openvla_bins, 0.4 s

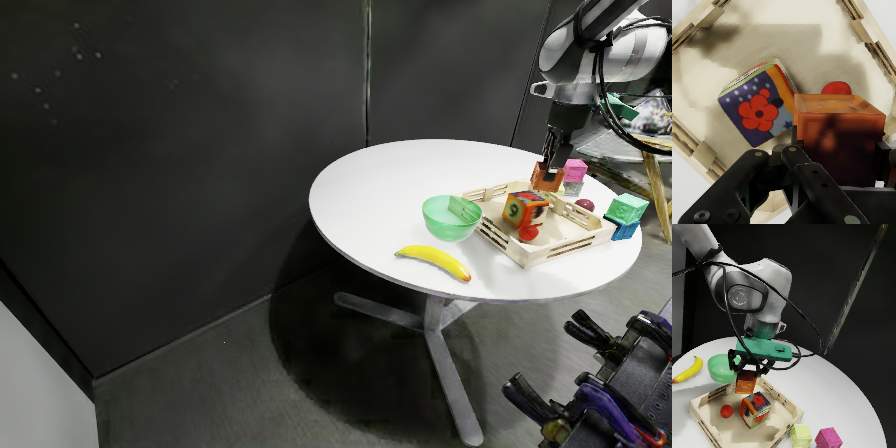R 514 -124 787, 3 84 55, -35 52 -78, 48. Camera 542, -4 -83 -56

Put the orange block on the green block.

165 126 124 128 107 115 84
